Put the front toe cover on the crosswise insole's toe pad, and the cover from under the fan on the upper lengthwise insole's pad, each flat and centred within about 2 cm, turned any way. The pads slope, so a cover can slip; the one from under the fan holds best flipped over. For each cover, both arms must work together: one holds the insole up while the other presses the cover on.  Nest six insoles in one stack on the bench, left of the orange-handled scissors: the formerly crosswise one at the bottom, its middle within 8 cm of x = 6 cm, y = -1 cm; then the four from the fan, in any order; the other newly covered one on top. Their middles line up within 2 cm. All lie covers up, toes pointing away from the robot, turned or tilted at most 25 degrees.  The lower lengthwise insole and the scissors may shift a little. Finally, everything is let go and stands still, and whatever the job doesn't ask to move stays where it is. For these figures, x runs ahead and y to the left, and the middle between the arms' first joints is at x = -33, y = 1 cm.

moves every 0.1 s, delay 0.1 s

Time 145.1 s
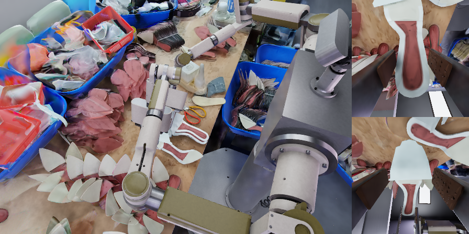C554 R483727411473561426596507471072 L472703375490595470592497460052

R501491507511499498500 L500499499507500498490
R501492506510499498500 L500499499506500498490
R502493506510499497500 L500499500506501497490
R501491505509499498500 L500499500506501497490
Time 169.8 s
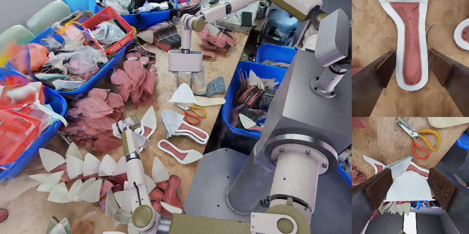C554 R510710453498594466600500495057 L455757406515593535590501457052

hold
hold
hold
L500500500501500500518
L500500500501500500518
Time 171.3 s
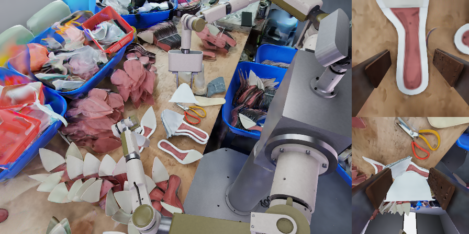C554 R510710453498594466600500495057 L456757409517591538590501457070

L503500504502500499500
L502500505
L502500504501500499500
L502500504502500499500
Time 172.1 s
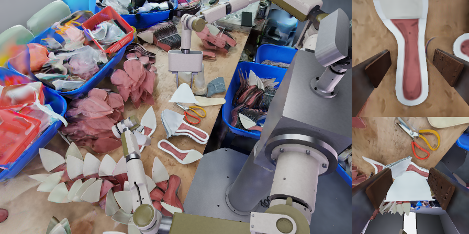C554 R510710453498594466600500495057 L458757412520589542590501457070

hold
L500500502
L501500502501500500500
L501499502
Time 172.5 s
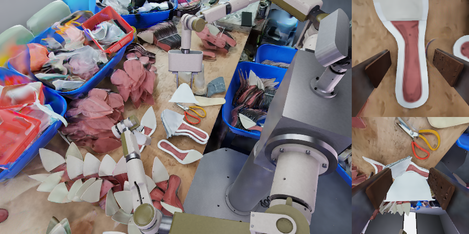C554 R510710453498594466600500495057 L458757413520588543590500457070

L501500502501500499500
L501500503
L501500503501500499500
L502500502
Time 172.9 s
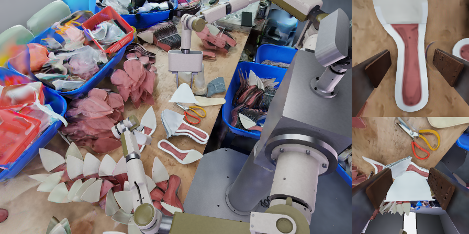C554 R510710453498594466600500495057 L458757413521587544590500457070

L502500502
L501500502501500500500
hold
hold
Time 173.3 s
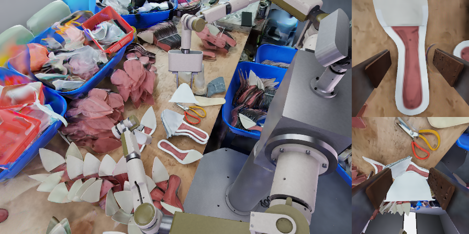C554 R510710453498594466600500495057 L459757414521587545590500457070

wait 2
L500500501
L500501501
hold
L501501501
L501501502
L501501502
L501502501
L501502501
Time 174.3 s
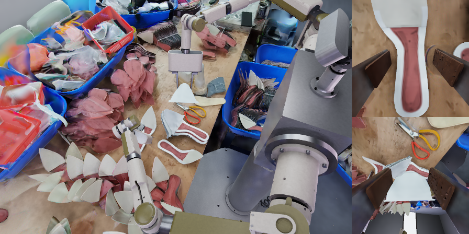C554 R510710453498594466600500495057 L459757415521587545590500457070

L500502502
L500502502
hold
hold
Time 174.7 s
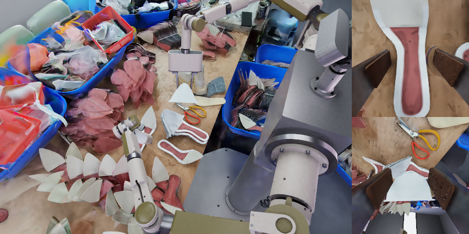C554 R510710453498594466600500495057 L459758415521587545590500457070

hold
hold
L500501500500500501460
L500501500500500501460
L501500500500500500476
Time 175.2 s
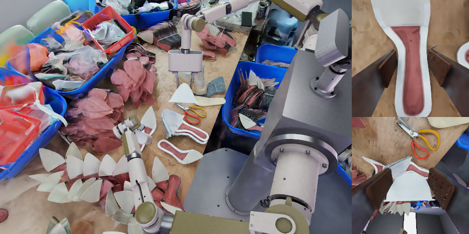C554 R510710453498594466600500495057 L459758415521587545590501457049

L500500500500500500478
L500500500500500500478
L500500500500500500478
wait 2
L500495499
L500490499
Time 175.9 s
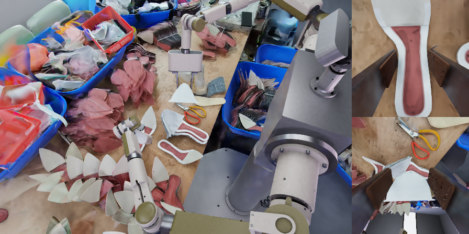C554 R510710453498594466600500495057 L459758416521587545590501457048

L500478496497500501490
L498467492495500502490
L497457488491500505490
L497452484487499506490
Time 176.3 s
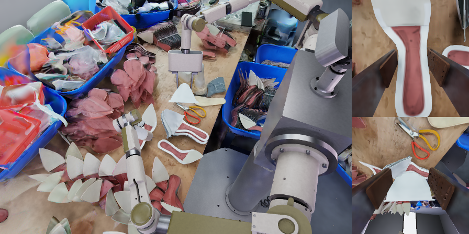C554 R510710453498594466600500495057 L460748413519590539590499457048

L500450482486500507490
L502452480485500507490
L508458476484500507490
L515463473484500507490
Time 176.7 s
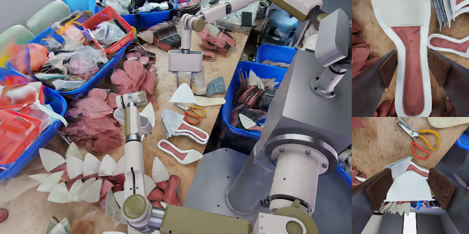C554 R510710453498594466600500495057 L459728403509598518591499459048

L513476481489500505490
L508487490494500503490
L508493491496500502490
L507493491496500502490
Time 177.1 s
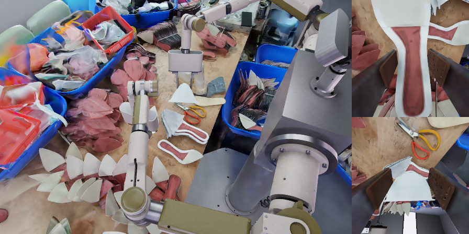C554 R510710453498594466600500495057 L464720395503600503591498459048

L507493490495500502490
L507493490495500502490
L508493491496500501490
L505495494497500501490
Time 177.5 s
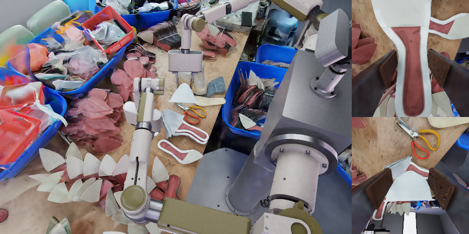C554 R510710453498594466600500495057 L467717391500600496591498460048

L504495495497500501490
L505495494497500501490
L506495494497500501490
L505496494497500501490
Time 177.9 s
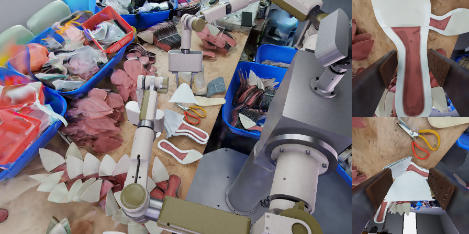C554 R510710453498594466600500495057 L469715388499600491592498460048

L504496494497500501490
L504496495
L504497496498500501490
L503497496
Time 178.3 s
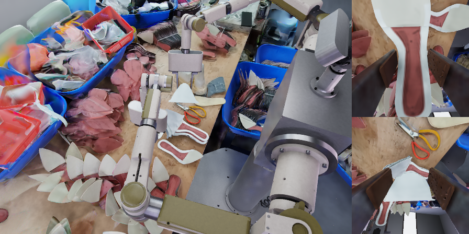C554 R510710453498594466600500495057 L471713385497599488592498460048

L502497497498500500490
L502497497
L503498498499500501490
L502498497
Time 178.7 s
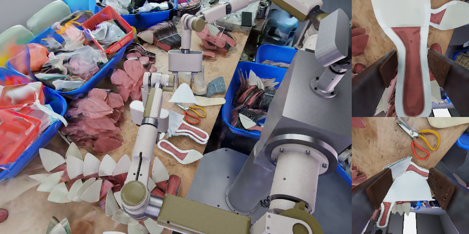C554 R510710453498594466600500495057 L472712384497599485592497460048

L502499498
L501499498499500500490
L501499498
L501498499499500500490
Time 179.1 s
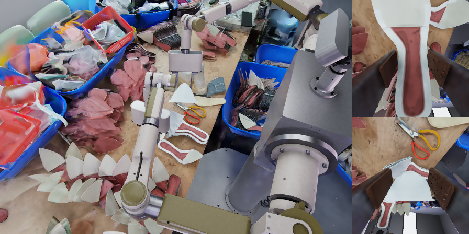C554 R510710453498594466600500495057 L473712383496599484592497460048

L501498498
L501499498499500501490
L502499498
L501499499
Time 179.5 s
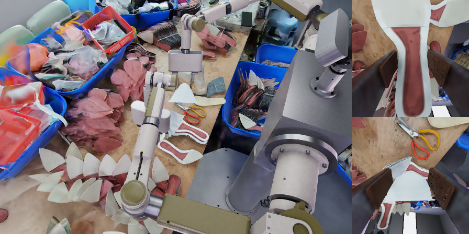C554 R510710453498594466600500495057 L473711382495598483592497460048

L501499499499500500490
L501499498
L502498499499500500490
L501498498
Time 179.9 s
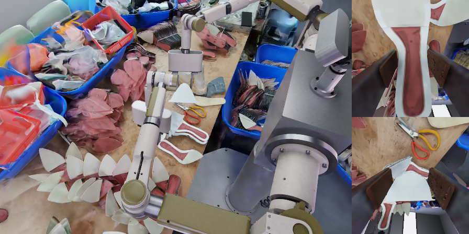C554 R510710453498594466600500495056 L474711382495598482592497460048

L501499498499500500490
L501499499
hold
hold
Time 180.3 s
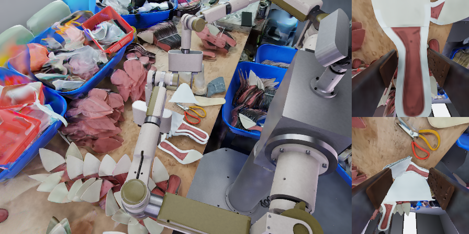C554 R510710453498594466600500495056 L474710381495598481592497460048

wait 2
R497501495500501500490
R493501490499502500490
R495500492
R495501492500501500490
R493501489500502500490
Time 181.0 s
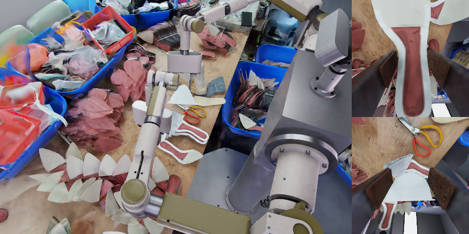C554 R508709450497594466600500494056 L474710381495598481592497460048

R492501487500503500490
R492501488
R492501488499502500490
R493501490
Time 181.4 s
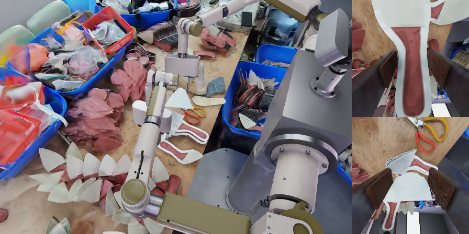C554 R504710445496594466600500490056 L474710381495598481592497460048

R493501490500502500490
R492501488500503500490
R492501488
R492501488500502500490
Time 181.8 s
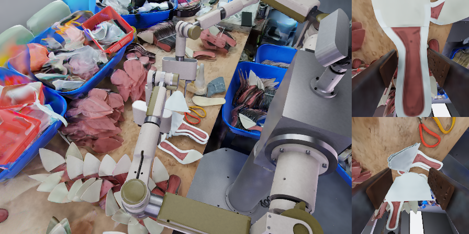C554 R501710441495594465599500487056 L474710381495598481592497460048

R492501488500503500490
R492501488499502500490
R493500489499502500490
R493501489
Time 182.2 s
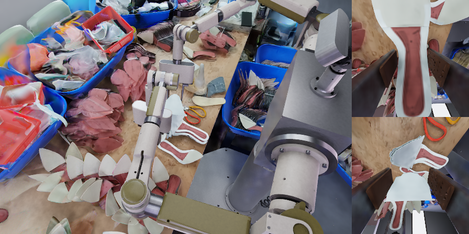C554 R498710436494593465599500483056 L474710381495598481592497460048

R493501488500502500490
R492501487500503500490
R492501488500502500490
R492501488499502499490
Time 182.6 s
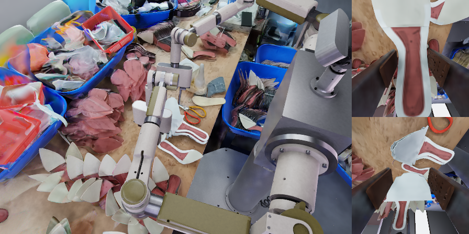C554 R494711431492593465598500480056 L474710381495598481592497460048

R492501488499503499490
R493501489
R494502489500501500490
R494503489500502500490
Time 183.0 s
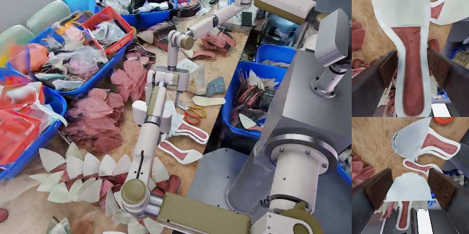C554 R491711427492593464597499476056 L474710381495598481592497460048

R494503489
R494503490500501500490
R495503491
R496503493500501500490
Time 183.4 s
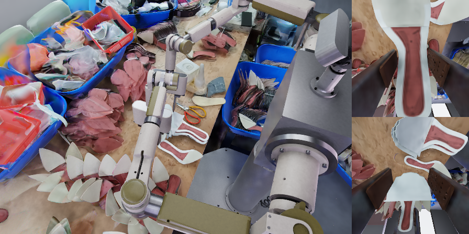C554 R488712423491593464597499474056 L474710381495598481592497460048

R496502493
R497501495
R498502496
R498504496499501500490
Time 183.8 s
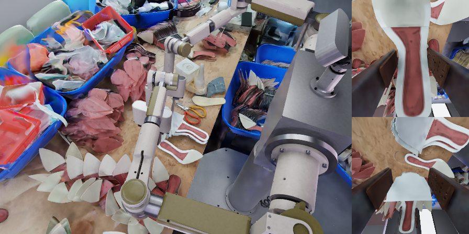C554 R487713420491593464596499474056 L474710381495598481592497460048

R498504496
R499503497
R499503496
R499503496
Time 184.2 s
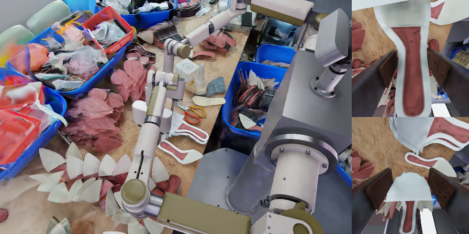C554 R486714419491593464596499473056 L474710381495598481592497460048

R499502497
R499502498
R499502498
R499502498
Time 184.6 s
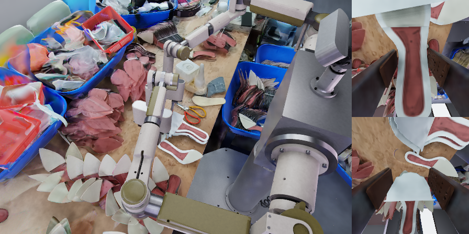C554 R486715418491593464596499473056 L474710381495598481592497460048

R499502498
R499501498
hold
R499501499
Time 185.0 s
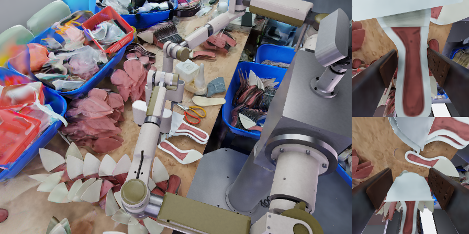C554 R485716417491593464596499473056 L474710381495598481592497460048

R499502498
R499502498
R500502498
R500502498
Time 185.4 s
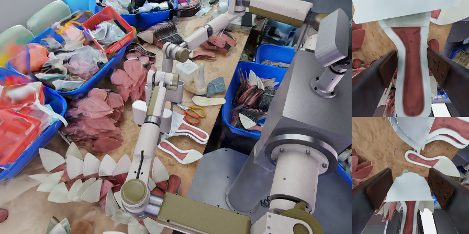C554 R485716416491593464596499473056 L474710381495598481592497460048

R499502498
R499502498
hold
hold
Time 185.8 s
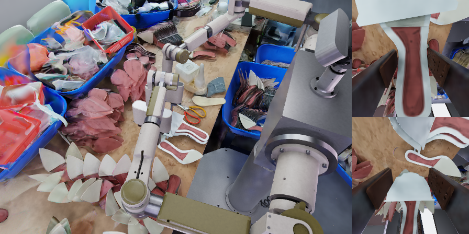C554 R485717416491593464596499473056 L474710381495598481592497460048

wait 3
R500501501
R500502501
R500502501
hold
R500501500
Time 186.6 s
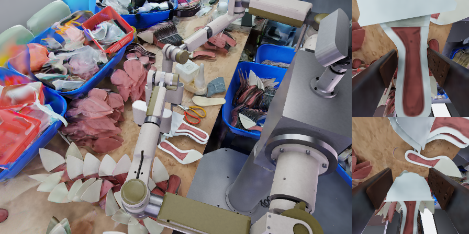C554 R485718416491593464596499473056 L474710381495598481592497460048

R500502501
R500503501
R500502500
R500502500
R500502501
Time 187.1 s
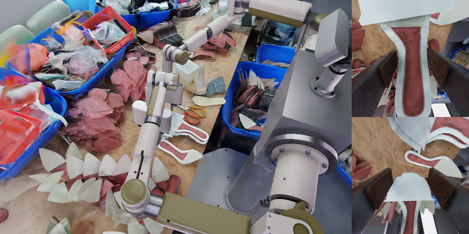C554 R485719416491593464596499472056 L474710381495598481592497460048

R500503501
R500503500
R500503499
hold
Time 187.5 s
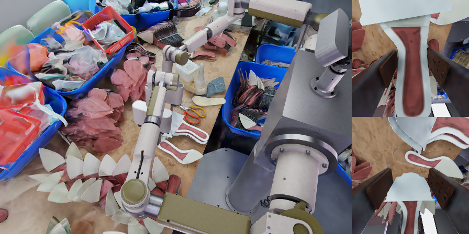C554 R485720416490593463596499472056 L474710381495598480592497460048

R500500500
hold
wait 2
R500500500500500500516
R500500500500500500516
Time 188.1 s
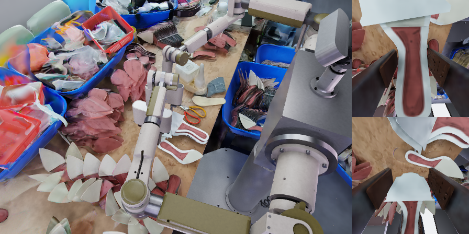C554 R484720416490593463596499472060 L474710381495598480592497460048

R500500500500500500508
hold
hold
hold
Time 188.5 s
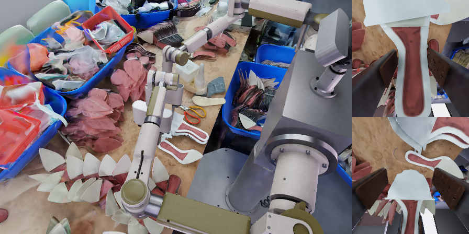C554 R485720416490593463596499472071 L474710381495598480592497460048

R500496499
R499492498
R499486496
R498481495
R498484496
R499489497
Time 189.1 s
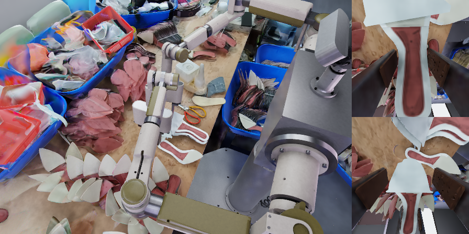C554 R484714414490593463596499473071 L474710381495598480592497460048

R500494499
R500498500
hold
hold
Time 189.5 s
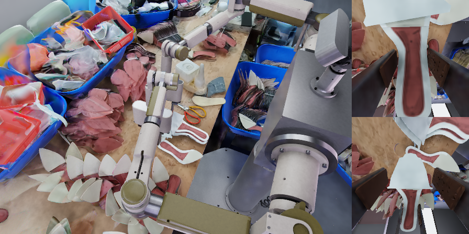C554 R484712414490593464596499472071 L474710381495598480592497460048

R495504486501500500500
R487510459503499499500
R488509451504498499500
R496505471
R499501493
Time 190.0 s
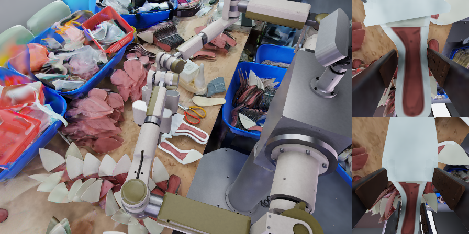C554 R480714400492594467596499474071 L474710381495598480592497460048

hold
hold
hold
R501501500500500500460
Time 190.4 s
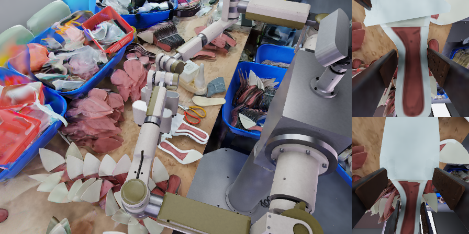C554 R480715400492594467596499474071 L474710381495598480592497460048

R501502501500500500460
R500503501500500500477
R500503501500500500492
hold
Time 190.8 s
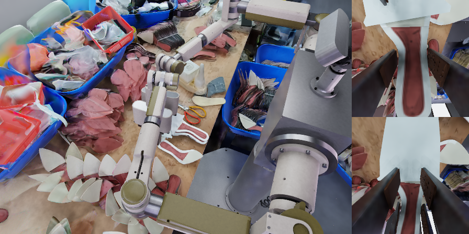C554 R480715400492594467596499473031 L474710381495598480592497460048

R501502500
R500502500
R500502501
R500502501
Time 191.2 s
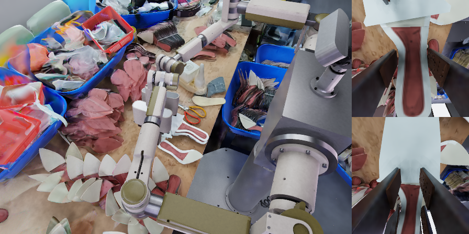C554 R480716401492594467596499473029 L474710381495598480592497460048

R500502501
R500502500
R500502499
R501503499
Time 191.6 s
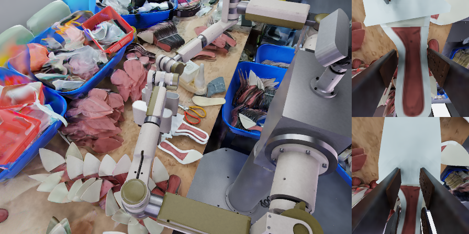C554 R480717401492594468596499473029 L474710381495598480592497460048

R501502500
R500502499
R499502499
R500500500
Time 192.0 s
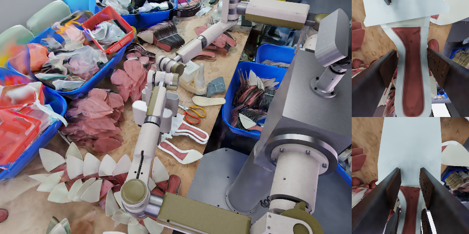C554 R480718400492594468596499473029 L475710381495598480592497461048

R500500500
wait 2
R500494500
R500487501
R504476510502499500505
R507468518504499500505
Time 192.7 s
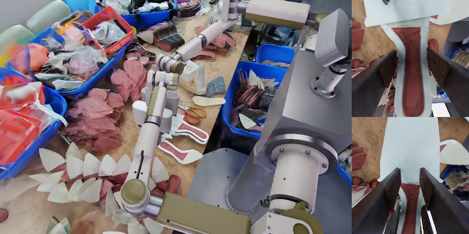C554 R480715401492594468596499474030 L475710381495598480592497461048

R509465528506499500511
R512464535507498499510
R513463538507498499512
R514463539508498499510
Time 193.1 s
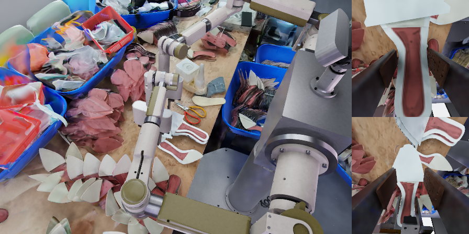C554 R485701413495597476597499476046 L475710381495598480592497461048

R514463539508498499513
R513463538507498500510
R513464538507498500512
R514464538508498499510
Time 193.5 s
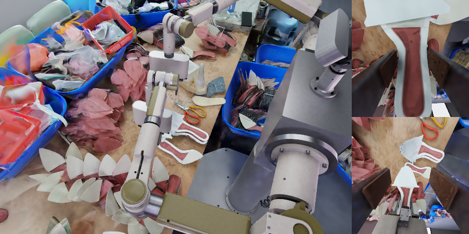C554 R492686429497599487598500479065 L475710381495598480592497461048

R514464536508498499512
R513465535507498499509
R509474527505498500506
R506482518503499500500
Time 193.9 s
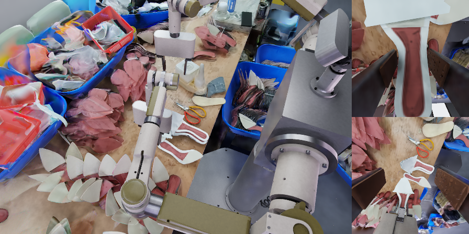C554 R498672444500600498598500482081 L475710381495598480592497461048

R504491509
R500497502
hold
hold
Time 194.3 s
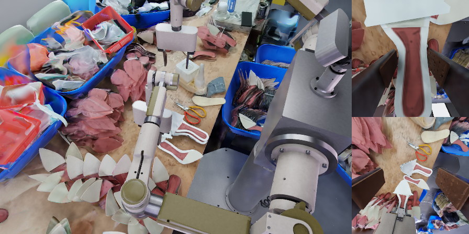C554 R500668447500600500599500483083 L475710381495598480592497461048

L500501500500500501490
L501502501500498502490
L503504503500496503490
L505506505501494504490
L506507507502492505490
